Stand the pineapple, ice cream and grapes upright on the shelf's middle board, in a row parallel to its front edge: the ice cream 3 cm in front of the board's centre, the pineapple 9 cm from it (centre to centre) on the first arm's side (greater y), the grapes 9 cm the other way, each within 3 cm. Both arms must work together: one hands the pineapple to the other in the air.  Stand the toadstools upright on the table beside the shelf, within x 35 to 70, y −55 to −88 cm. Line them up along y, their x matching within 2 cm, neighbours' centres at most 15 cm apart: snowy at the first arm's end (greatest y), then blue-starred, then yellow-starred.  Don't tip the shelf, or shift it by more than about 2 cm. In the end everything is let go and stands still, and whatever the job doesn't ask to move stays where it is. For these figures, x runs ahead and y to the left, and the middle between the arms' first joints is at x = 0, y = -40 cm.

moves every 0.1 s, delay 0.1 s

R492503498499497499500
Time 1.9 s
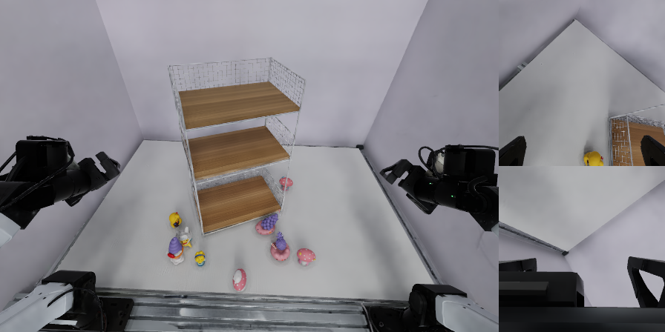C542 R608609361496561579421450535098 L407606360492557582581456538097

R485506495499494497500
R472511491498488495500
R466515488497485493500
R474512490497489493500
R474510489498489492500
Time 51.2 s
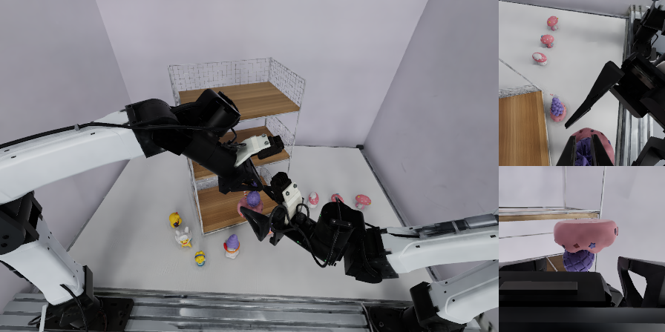C542 R508597335424502565435502424077 L512591337570571511516500401013

R497500506500501503494
R498500506500501503494
R499498505500501503495
R499498504500501503500
R499499504
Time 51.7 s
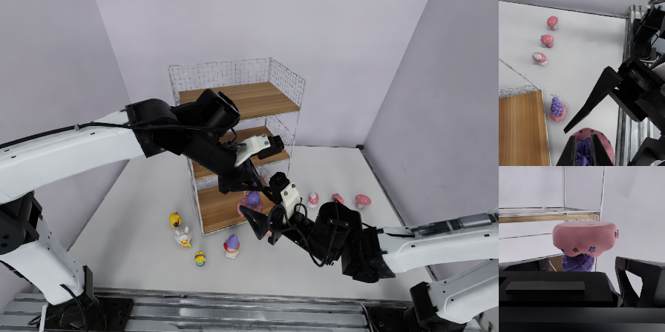C542 R507598336424501565435502424072 L512591337570571511516500401013

R499499504
R500499504500501502460
R500498503500501502460
R500498501500500501460
R499499499499500501467
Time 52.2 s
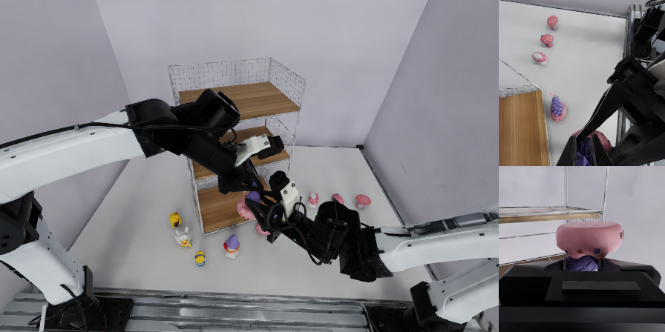C542 R507598337424500565435501424033 L512591337569571511516500401013

R500498499499500501468
R500498499499500501468
R500499499499500501468
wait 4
L500500500500499499530
L500499500500499499530
L500499500500500499526
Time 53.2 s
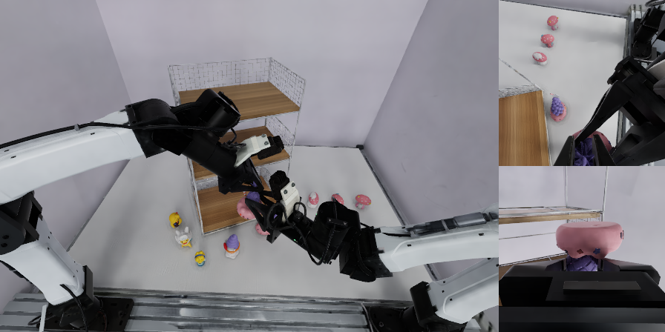C542 R507598337424500565435500424033 L512591337570571512516500401028

hold
L495495498
L492490498
L483479496499499500500
L474468494
L473469493
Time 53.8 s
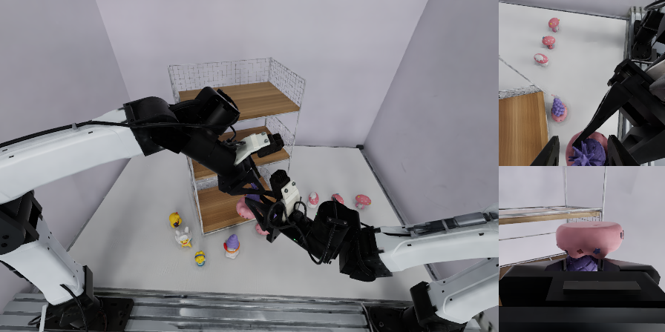C542 R507597337424500565435498424033 L512589337570571512516501401041

R500498502502503499490 L462473493500496500500
R499495505503506500490 L454479492500494500500
R499495505502506500490 L461486493500495501500
R493491507502509501490 L456497496500492501500
R487489509503512502490 L455509499499488502500
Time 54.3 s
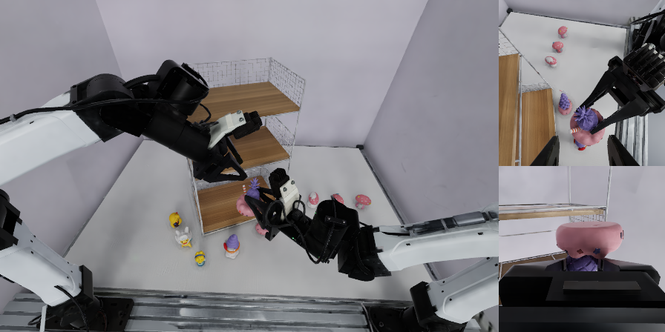C542 R506596338427499568432500427033 L501577336573567517520503402042

R482487512503515502490 L450518501498485503500
R481486515504517503490 L449513504500483500500
R483485517504519503490 L450509505502482498500
R484483517504520504490 L451510506502481498500
R483482518504520504490 L453512508501480498500
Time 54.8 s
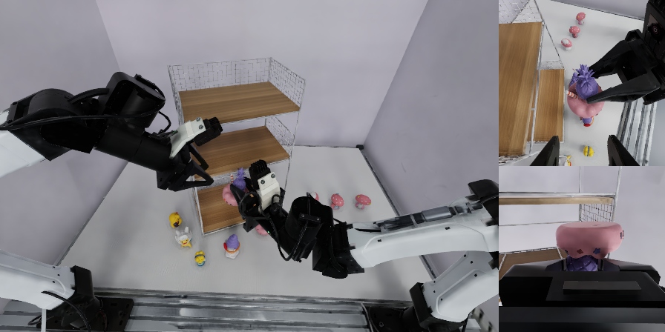C542 R498591342438494578422502438033 L483581335568567529535505407042

R482483520504520504490 L454514511501479498500
R484486520503519503490 L457516512500480499500
R484492525503517502490 L457517513499479500500
R484496530502515501490 L457516515498479500500
R487500529502512500490 L463517514498481501500
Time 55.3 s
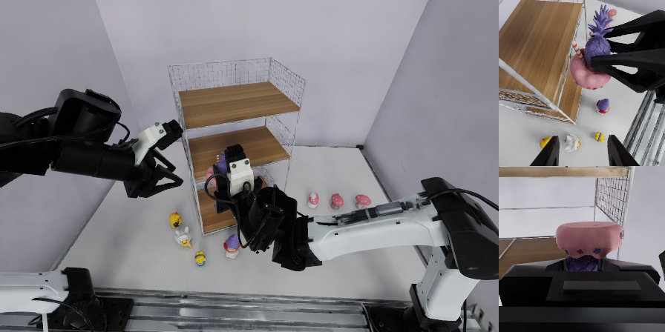C542 R488584349456487589411499455033 L466584337562564546555506417042

R488507536501508499490 L470516512497485501500
R490513540500506498490 L477515509496488501500
R490514539500503498490 L481515508496490502500
R488517535 L487514504496493502500
R486520527499498497490 L492513501496496502500
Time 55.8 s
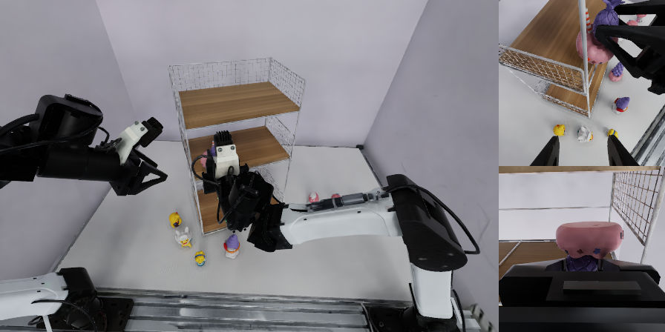C542 R484584363466485593406498465033 L456586342554563556568506427042

R485519521499497497490 L495511499496497502500
R485518517499497498490 L495511500496497502500
R487517515499497498490 L495511499496498502500
R490516513499497498490 L495511499496498502500
R491515512499498498490 L496511499497498502500
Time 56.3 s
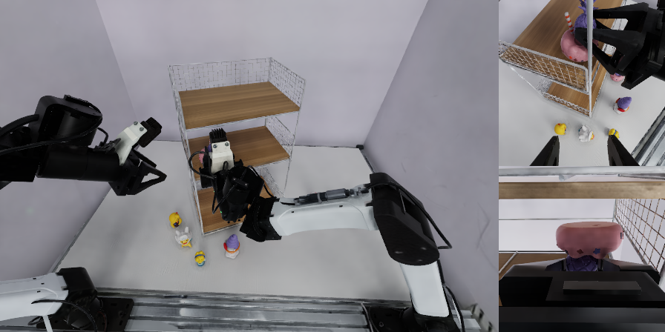C542 R481587370466485593406499466033 L456587342553564556569506428042

R492514511 L497508499497499501500
R492512509 L498504499
R493514509499498498490
R494514510499498498490
R494513509
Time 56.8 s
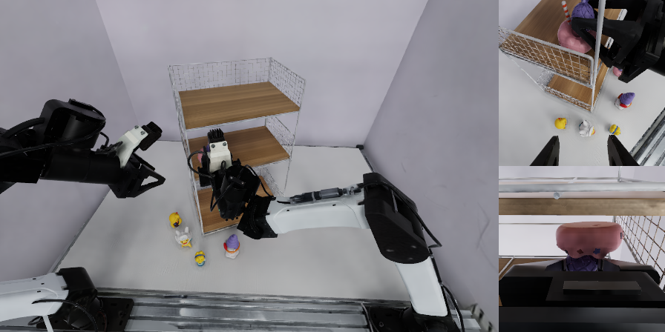C542 R480589372466485593406500465033 L454589342551566555571505429042

R495512507
R495510505
R495509504
R496509504
R496510504
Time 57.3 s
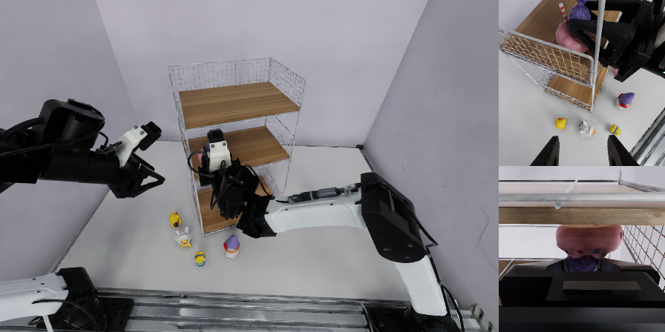C542 R480590373466485593406500465033 L454589342551566555571505429042

R496510503
R497508503
R498504501
hold
hold
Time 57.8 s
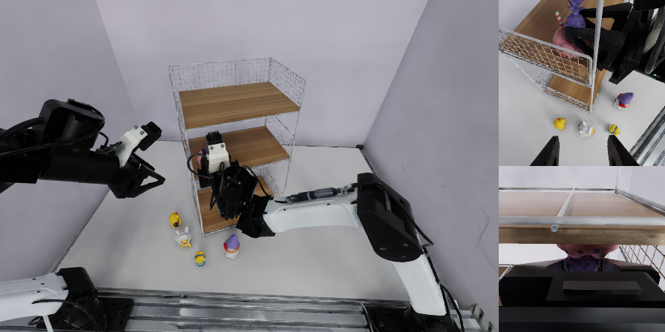C542 R478593374464486592407501464033 L454589342551566555570505429042

hold
R501499499500500500518
R501499499500500500518
R501499499500500500518
R502499498
R504498493
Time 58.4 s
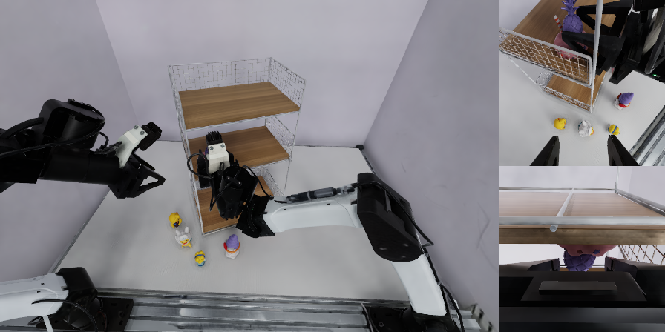C542 R478593374464486592407501464049 L454589342551566555570505429042

R506497488
R512495474
R518492463
R520484459
R523485458500502503500
